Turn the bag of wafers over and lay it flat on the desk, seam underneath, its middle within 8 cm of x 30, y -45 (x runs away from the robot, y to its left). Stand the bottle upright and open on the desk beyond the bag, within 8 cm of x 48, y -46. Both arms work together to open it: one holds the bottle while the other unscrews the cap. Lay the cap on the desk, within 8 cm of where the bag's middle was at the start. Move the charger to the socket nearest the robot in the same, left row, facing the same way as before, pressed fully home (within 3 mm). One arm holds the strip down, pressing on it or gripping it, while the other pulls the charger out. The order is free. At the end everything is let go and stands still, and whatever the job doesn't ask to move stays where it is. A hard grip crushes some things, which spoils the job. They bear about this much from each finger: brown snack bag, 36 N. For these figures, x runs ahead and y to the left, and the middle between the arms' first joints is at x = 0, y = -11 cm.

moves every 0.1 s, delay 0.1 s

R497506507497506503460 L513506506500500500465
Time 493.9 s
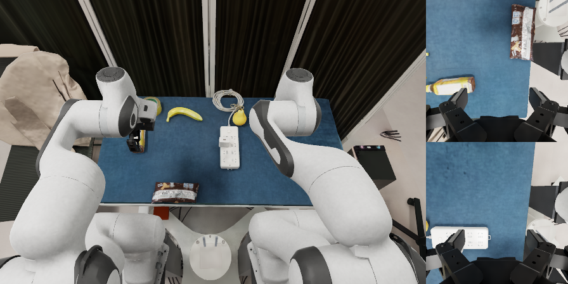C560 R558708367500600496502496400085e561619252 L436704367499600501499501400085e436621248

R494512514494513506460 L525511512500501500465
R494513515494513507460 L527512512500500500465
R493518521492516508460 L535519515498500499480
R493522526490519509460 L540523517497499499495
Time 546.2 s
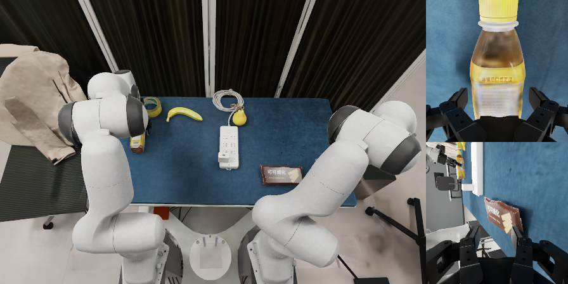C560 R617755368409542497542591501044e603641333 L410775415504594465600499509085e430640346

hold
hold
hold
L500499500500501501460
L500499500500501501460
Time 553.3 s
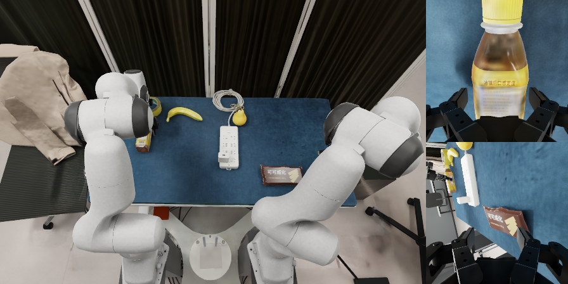C560 R618747372415553503553584487060e595632327 L417776416499594465600501500085e434641346

L500499498
L500500498
hold
hold
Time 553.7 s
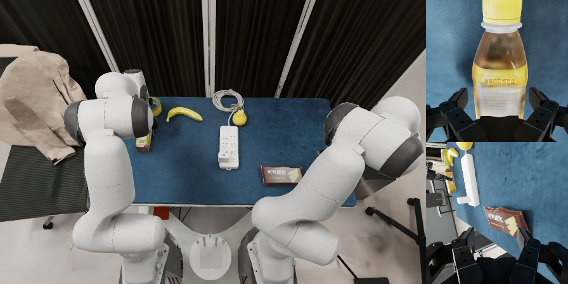C560 R618747372415553503553584487060e595632327 L417775416499594465600501500085e434640346

hold
hold
hold
L500499500500500499460
L500499500500500499460
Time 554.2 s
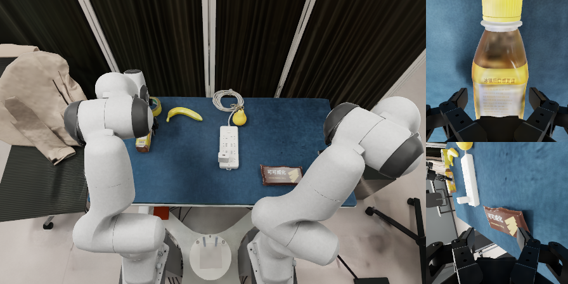C560 R618747372415553503553584487060e595632327 L417775416499594465600501500085e434640346

L500499500500500499460
L500500500500500499460
L500500500500500499460
L500500500500500499460
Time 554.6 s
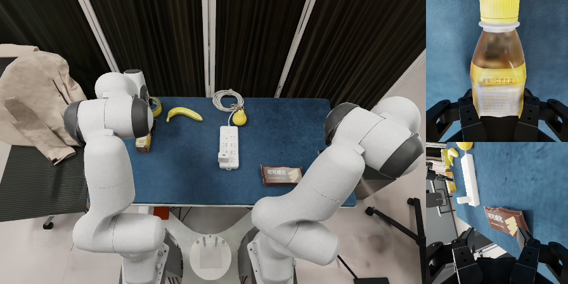C560 R618747372415553503552584487060e595632327 L417775416499594465600501500053e434640346

L500500500500500499460
L500500500500500499460
hold
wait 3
R500497501499502498500 L503486498501502498490
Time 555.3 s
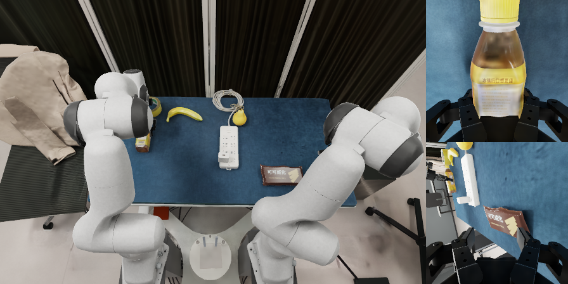C560 R618747372415553503552584487060e595632327 L417775416499594465600501500053e433640345

R500494504498504497500 L506471497503503496490
R500492506497506495500 L509456495505505495490
R500492505497505495500 L510458495505504495490
R500489506497506493500 L521458494507505493490
